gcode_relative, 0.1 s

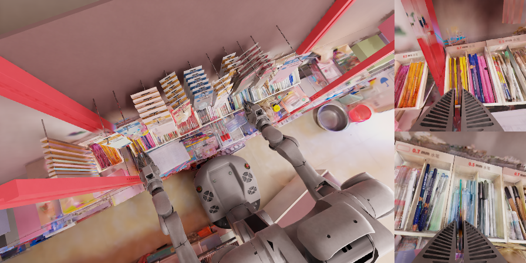R 508 -243 292, 80 -15 -59, -1 -97 23, 12. L 478 443 325, 90 13 -41, 6 -98 -18, 13. Camera 251 209 1310, 21 -10 -97, -41 -91 0

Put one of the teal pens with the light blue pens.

T1 G91 G1 X-0.5 Y-0.1 Z-0.4 A0.0 B0.0 C0.0 S11.6
T2 G91 G1 X0.0 Y0.0 Z0.0 A0.0 B0.0 C0.0 S12.6
